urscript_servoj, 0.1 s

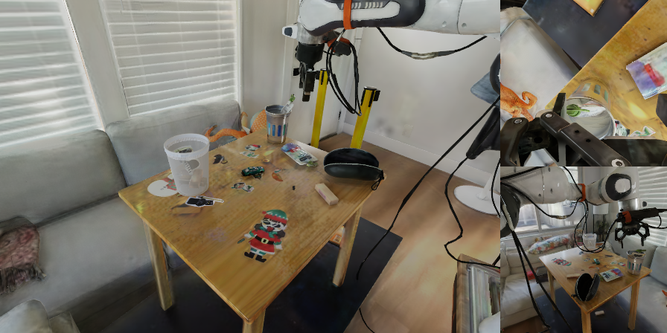R joints -6 23 -13 -69 -3 100 -48, 678 -218 189, 10 -17 -98, -54 82 -19, 87. Camera 326 588 444, 49 -70 -53, -82 -58 0
servoj([-0.0980, 0.4083, -0.2215, -1.2022, -0.0509, 1.7475, -0.8439])
rq_move(2)

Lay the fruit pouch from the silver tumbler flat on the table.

servoj([-0.1278, 0.5038, -0.2105, -1.0568, -0.0296, 1.7443, -0.9049])
rq_move(0)
